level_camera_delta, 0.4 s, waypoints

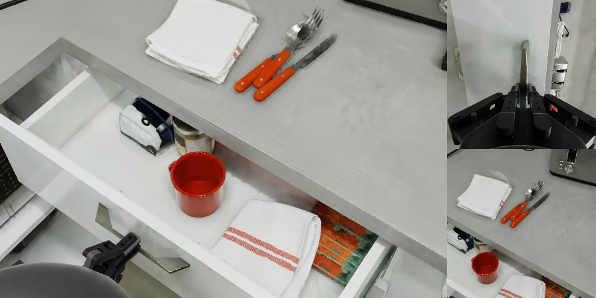R -143 828 429, 58 18 80, 11 -98 15, 14. Camera 750, 0 80 59, 100 0 0

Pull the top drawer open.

R482498476500500500486
